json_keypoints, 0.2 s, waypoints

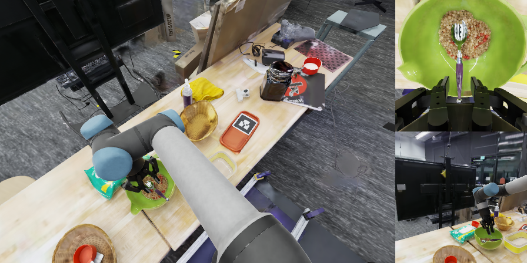R 384 -49 113, -45 5 -89, -8 -100 -1, 34. Camera 146 2 771, 29 -42 -86, -83 -56 0
{"arm": {"points": [437.5, -54.3, 219.9, 385.8, -22.0, 113.1, 381.3, -75.7, 112.6]}}

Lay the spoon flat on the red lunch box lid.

{"arm": {"points": [416.7, -51.2, 180.6, 364.7, -19.2, 73.9, 360.5, -73.1, 73.4]}}
